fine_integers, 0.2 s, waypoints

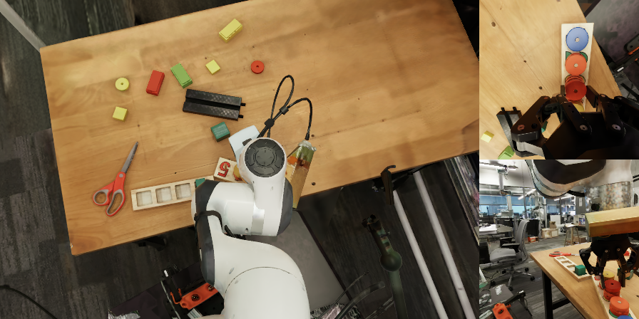R 317 -184 54, 12 -7 -99, -71 69 -13, 37. Camera 119 -40 1118, 23 -11 -97, -44 -90 0
31673,-18405,5364,-11880,28153,-1680,3714

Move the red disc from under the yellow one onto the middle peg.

31711,-18345,5071,-12108,28403,-1085,73
